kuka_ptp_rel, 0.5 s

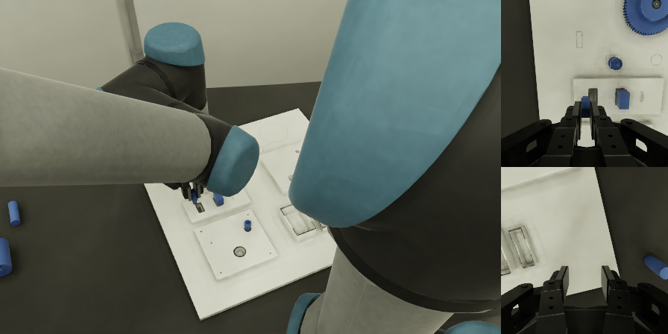R joints -207 -100 140 -130 -90 -27, 352 -282 82, 0 0 -100, 0 -100 0, 34. L joints -224 -80 122 -132 -90 -59, 424 22 74, 0 0 -100, 25 -97 0, 9. Camera -127 22 700, 68 -13 -72, -17 -98 1

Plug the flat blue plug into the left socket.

R: PTP_REL {A1 -11.19, A2 2.39, A3 -1.69, A4 -0.68, A5 0.00, A6 -11.17}
R: GRIP(34.2)
L: PTP_REL {A1 -0.10, A2 1.39, A3 0.51, A4 -1.89, A5 0.00, A6 -0.09}
L: GRIP(0.0)
